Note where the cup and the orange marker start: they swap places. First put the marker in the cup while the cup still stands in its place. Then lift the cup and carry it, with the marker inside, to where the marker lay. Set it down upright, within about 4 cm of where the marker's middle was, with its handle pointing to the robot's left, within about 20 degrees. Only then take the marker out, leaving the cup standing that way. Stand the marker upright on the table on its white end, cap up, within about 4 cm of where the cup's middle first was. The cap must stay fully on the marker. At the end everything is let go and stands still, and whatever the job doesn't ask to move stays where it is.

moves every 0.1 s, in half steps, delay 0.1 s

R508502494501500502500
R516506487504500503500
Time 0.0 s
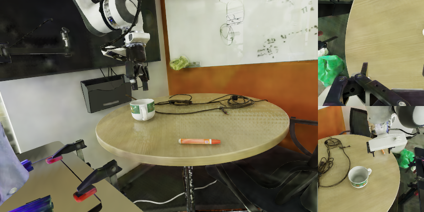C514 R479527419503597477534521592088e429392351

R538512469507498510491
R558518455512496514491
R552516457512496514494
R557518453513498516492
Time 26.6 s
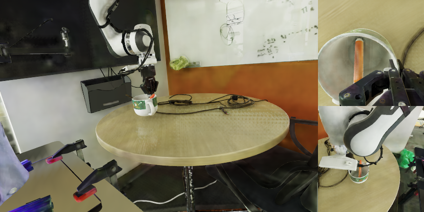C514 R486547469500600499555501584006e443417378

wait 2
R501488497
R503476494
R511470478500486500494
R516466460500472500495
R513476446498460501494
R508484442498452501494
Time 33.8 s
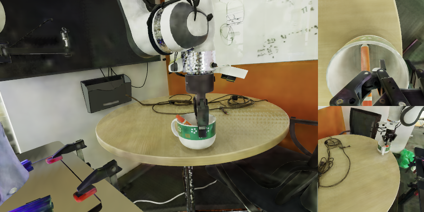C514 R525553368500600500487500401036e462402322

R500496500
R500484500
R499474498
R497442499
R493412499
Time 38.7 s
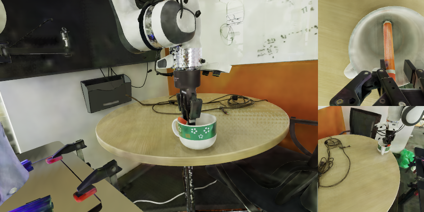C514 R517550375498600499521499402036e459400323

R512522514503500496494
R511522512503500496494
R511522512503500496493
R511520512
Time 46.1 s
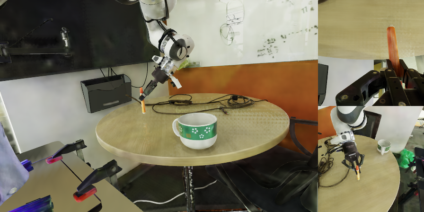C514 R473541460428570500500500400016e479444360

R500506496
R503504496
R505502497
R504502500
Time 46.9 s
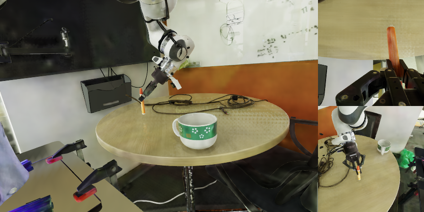C514 R473542459428570500500499400016e479444359

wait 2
R498508501498500501490
R498516501
R498524501495500503490
R499532503495500503490
R498530505
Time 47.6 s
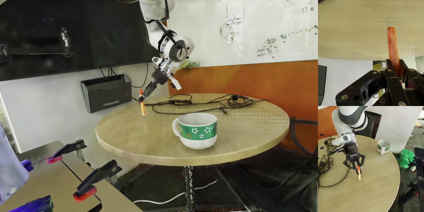C514 R473543458428570499500499400016e479444359

R497526508
R501520511
R504518512
R505516513
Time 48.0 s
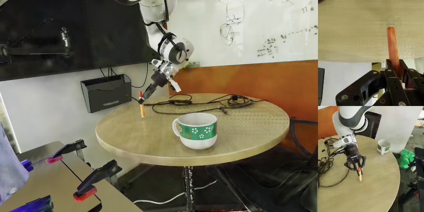C514 R472545458428570498500497400016e479444360

R505516513
R503518514
R503518514
R504516512
R505512509
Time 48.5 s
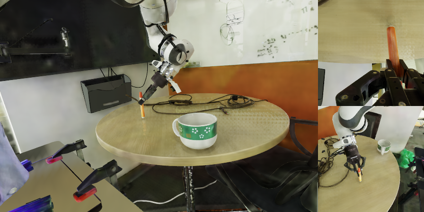C514 R472546458428569498500497400016e479446360

R506510508498500501532
R505508504498500501532
R503504501498498501532
R501502497498498501523
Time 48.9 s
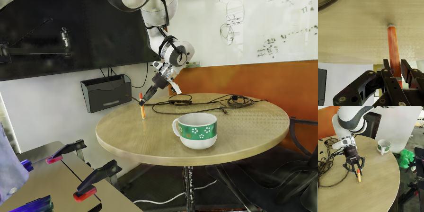C514 R472547459427569499499498400029e479447361

R501500497497498499514
R503500496499498498505
hold
hold
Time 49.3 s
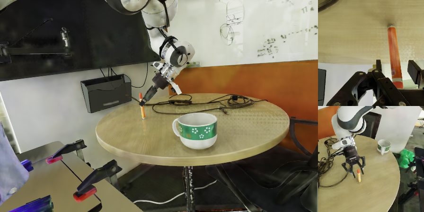C514 R472548459427569498500497400048e479448362

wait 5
R506492499
R512484498
R536462500
R555442501
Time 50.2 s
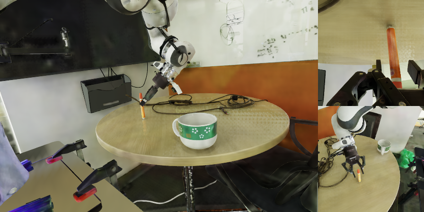C514 R473547459428569497501497400048e479448362

R567430504
R571426506
R548448507
R527470509
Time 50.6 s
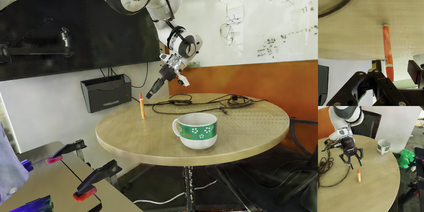C514 R483538458428569497500496400048e479448362

R506490508
R499498507
R498502505
R500502504
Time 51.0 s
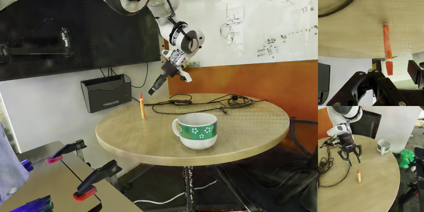C514 R485535459428569497500497400048e478448363

R502502504
hold
hold
hold
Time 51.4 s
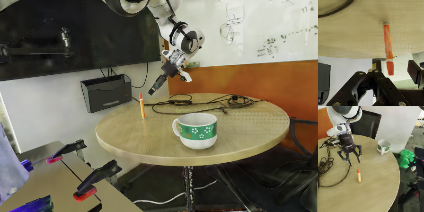C514 R485535459428569497500497400048e478449363

hold
hold
hold
hold
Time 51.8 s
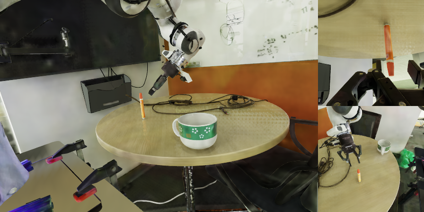C514 R485536460428569498500497400048e478449364

hold
hold
hold
hold
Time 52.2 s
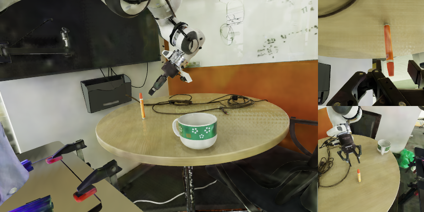C514 R485536460428569498501497400048e478449364

hold
hold
hold
hold
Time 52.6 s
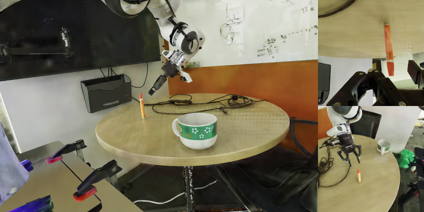C514 R485536460428569498500497400048e478449364

hold
hold
hold
hold
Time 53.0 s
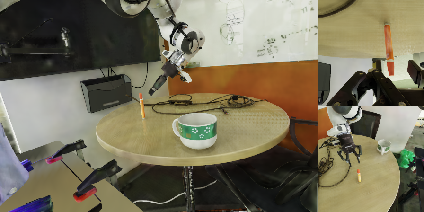C514 R485535460428569498500497400048e478449364

done
